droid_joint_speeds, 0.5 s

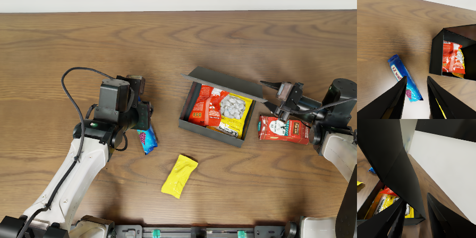R joints -11 90 37 25 -68 -48, 364 -165 180, 51 84 -18, 83 -42 37, 38. L joints -13 77 47 -22 11 -9, 336 145 133, 54 -31 -78, -18 -95 25, 37. Camera 32 31 899, 34 2 -94, 1 -100 -2

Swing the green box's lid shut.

[0.01, 0.10, -0.44, 0.59, 0.02, -0.66, 0.49, -0.29, 0.08, 0.14, -0.34, -0.56, -0.57, 0.16]
